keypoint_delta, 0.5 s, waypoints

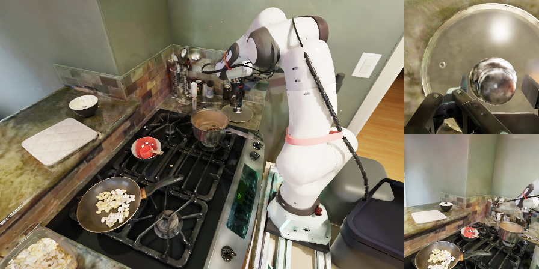R 211 649 988, 13 99 -9, -55 0 -83, 68. Camera 699, 0 66 76, 100 0 0

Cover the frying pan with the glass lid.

R500499500466500447534500550
